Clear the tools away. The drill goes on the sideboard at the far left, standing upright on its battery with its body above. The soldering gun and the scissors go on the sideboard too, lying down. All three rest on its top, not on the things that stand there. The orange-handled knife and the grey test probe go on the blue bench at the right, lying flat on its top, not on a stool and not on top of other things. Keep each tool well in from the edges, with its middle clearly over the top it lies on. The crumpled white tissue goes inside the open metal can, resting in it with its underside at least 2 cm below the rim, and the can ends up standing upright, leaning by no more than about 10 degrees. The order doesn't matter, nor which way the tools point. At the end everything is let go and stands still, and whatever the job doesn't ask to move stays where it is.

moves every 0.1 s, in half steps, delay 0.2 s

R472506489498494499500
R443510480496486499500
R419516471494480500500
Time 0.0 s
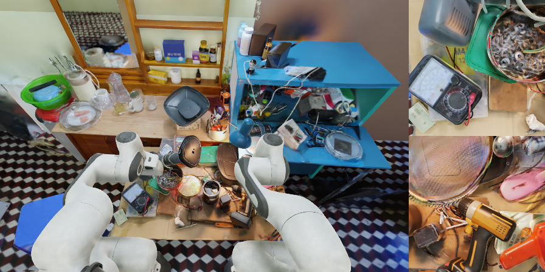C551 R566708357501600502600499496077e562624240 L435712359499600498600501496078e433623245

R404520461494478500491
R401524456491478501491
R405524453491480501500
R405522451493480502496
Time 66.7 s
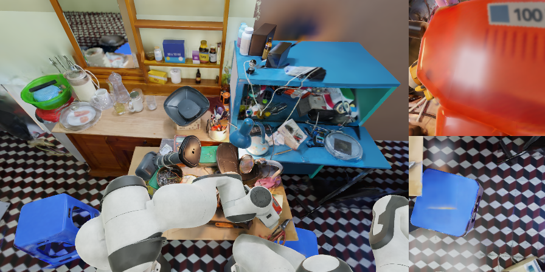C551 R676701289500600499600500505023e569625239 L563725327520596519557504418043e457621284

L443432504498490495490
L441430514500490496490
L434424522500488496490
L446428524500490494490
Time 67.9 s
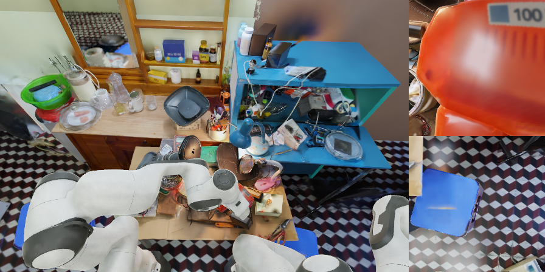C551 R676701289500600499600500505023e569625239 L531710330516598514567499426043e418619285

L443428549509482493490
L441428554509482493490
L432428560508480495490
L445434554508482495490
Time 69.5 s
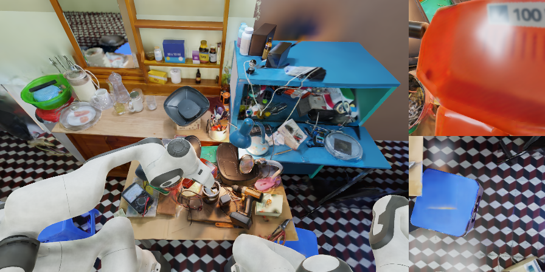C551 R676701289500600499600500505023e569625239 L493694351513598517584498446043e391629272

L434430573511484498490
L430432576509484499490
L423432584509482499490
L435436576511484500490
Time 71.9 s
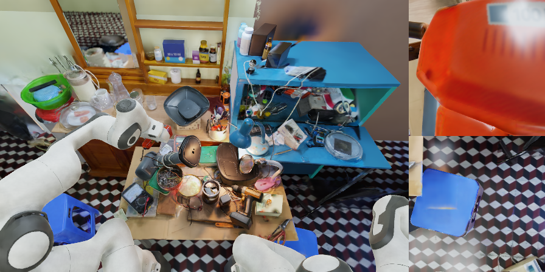C551 R676701289500600499600500504023e569625239 L442690399509597524596498472043e396626275

L459476608511490506490
L458476610512490507490
L454480620512488507490
L459474607512490509490
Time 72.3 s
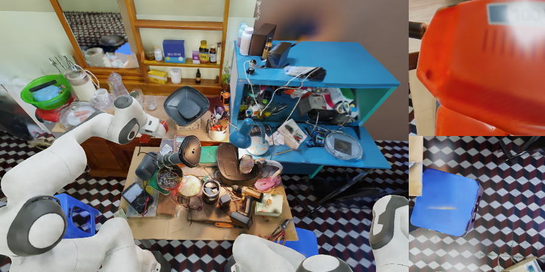C551 R676701289500600499600500504023e569625239 L436693408509596525597498474043e401623282

L458474610513490511490
L459474613513490511490
L459476613513490511490
L463464602514490514490
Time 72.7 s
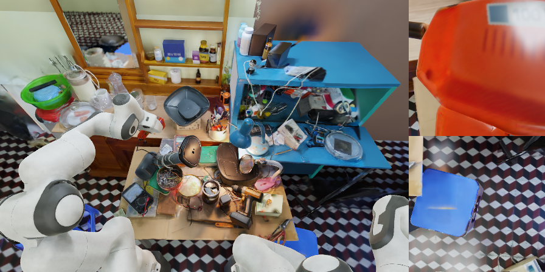C551 R676701289500600499600500504023e569625239 L431698418509596526597497477043e408622291

L472448586515492516490
L471442592518492515490
L465446602517492511490
L452456614518490509490
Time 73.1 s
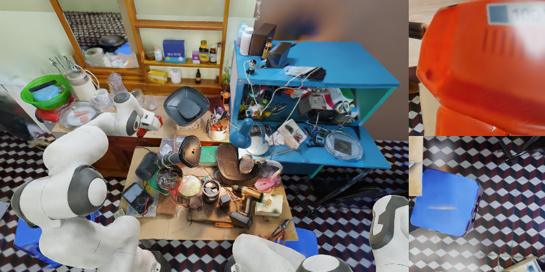C551 R676701289500600499600500504023e569625239 L427703427506597525598499479043e415622300

L459458602516490502490
L455466607516490498490
L448468613515488499490
L440466623516486502490
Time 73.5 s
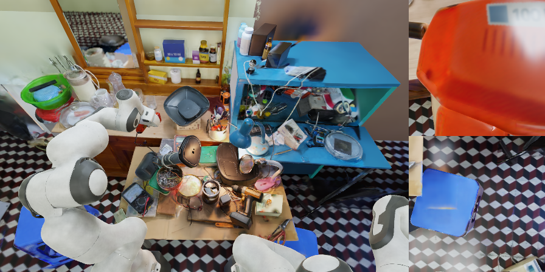C551 R676701289500600499600500504023e569625239 L423706435503596527598503480043e410626308

L452454610516488502490
L451454612516488504490
L448454613517486506490
L443456622517484506490
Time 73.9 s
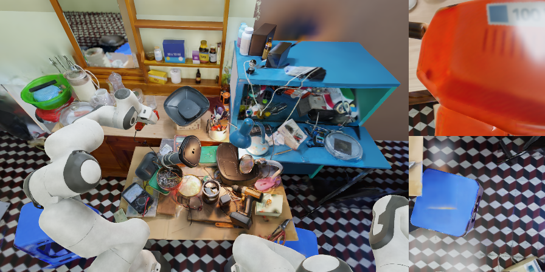C551 R676701289500600499600500504023e569625239 L418712446504596528598501482043e403634317

L450450607517484506490
L452456608517484506490
L450460609519484507490
L448466615518482509490
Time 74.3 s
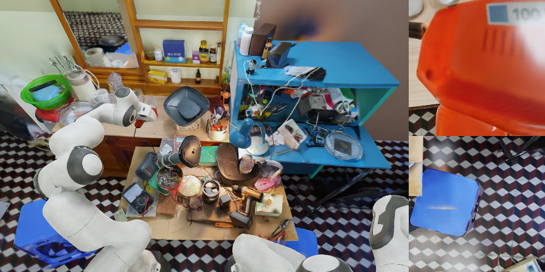C551 R676701289500600499600500504023e569625239 L413718456503595530599501485043e399642326

L453454602518484509490
L457462601517486506490
L461468603517488506490
L459476607516488508490
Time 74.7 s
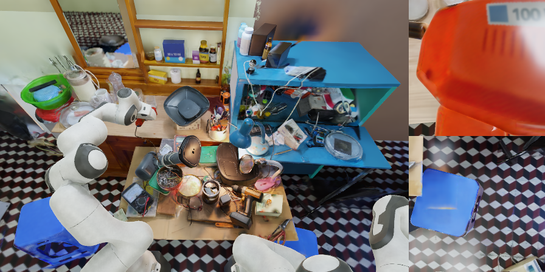C551 R676701289500600499600500504023e569625239 L411726465502595531599502488043e398651334

L462464595516488508490
L468472589516490508490
L476478585516490508490
L479486584516490508490
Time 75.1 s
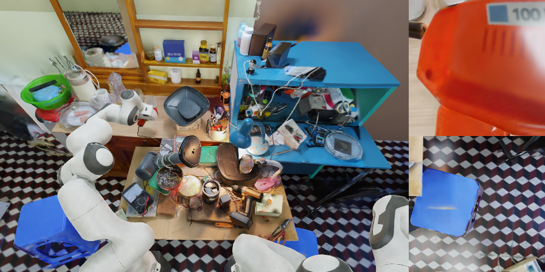C551 R676701289500600499600500504023e569625239 L410735472502595531599502488043e399661341

L478470575516490508490
L480474576518488509490
L482476576518488509490
L485482580520488510490
